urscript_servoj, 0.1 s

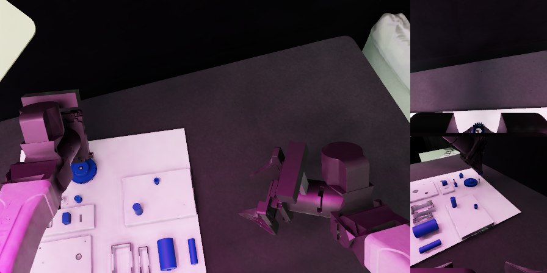R joints -4 79 38 2 -49 -32, 335 -159 108, 56 72 -42, 79 -61 0, 73. L joints -11 127 98 -12 0 0, 567 137 73, 74 -15 -65, -20 -98 0, 13. Camera 158 -2 769, 44 -15 -89, -32 -95 1
servoj([-0.0653, 1.3769, 0.6683, 0.0265, -0.8557, -0.5546]) # right
rq_move(2) # right
servoj([-0.1962, 2.2115, 1.7059, -0.2014, 0.0008, 0.0054]) # left
rq_move(211) # left

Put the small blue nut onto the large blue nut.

rq_move(0) # right
servoj([-0.1929, 2.2470, 1.7149, -0.2262, -0.0024, 0.0011]) # left
rq_move(255) # left
